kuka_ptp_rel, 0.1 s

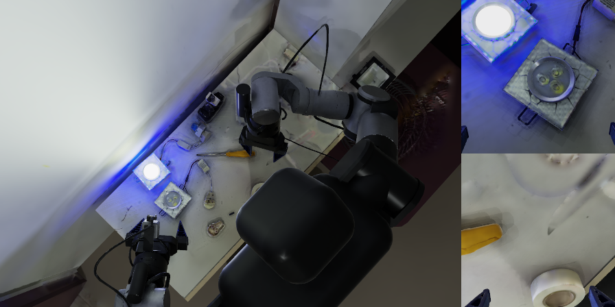R joints -21 -39 24 -114 -64 104 20, 202 -154 76, -27 22 -94, -88 -45 15, 70. L joints 7 73 -28 -128 53 26 98, 282 186 95, 44 -54 -72, -77 -64 1, 103. Camera 156 30 1469, 9 -9 -99, -73 -68 0

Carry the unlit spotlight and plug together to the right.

R: PTP_REL {A1 -1.64, A2 1.87, A3 1.38, A4 1.14, A5 0.72, A6 -0.03, A7 0.67}
R: GRIP(68.6)
L: PTP_REL {A1 -3.96, A2 1.07, A3 -2.97, A4 1.66, A5 4.70, A6 0.00, A7 4.53}
